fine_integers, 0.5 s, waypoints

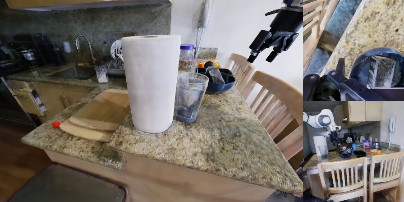R 475 -79 175, 22 -2 -97, 37 93 6, 85. Camera 336 533 304, 69 -50 -53, -60 -80 -2
47543,-7908,17452,5652,28607,276,8520

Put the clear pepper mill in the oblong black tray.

62787,-8666,16655,7988,25844,-1791,8520
